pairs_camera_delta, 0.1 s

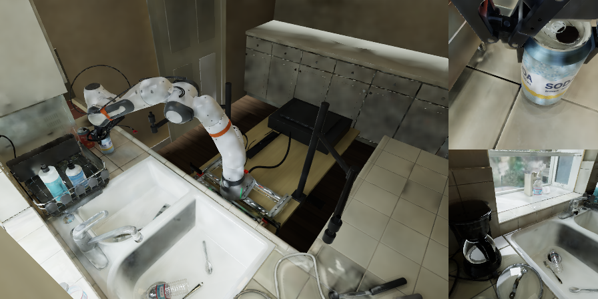R -669 -55 1454, -17 70 70, 36 -61 70, 62. Camera 1001, 0 -75 -66

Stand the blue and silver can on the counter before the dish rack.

position x=+1 y=+0 z=+0 rotation rx=-0.1 ry=+0.2 rz=-0.2 grip=-1
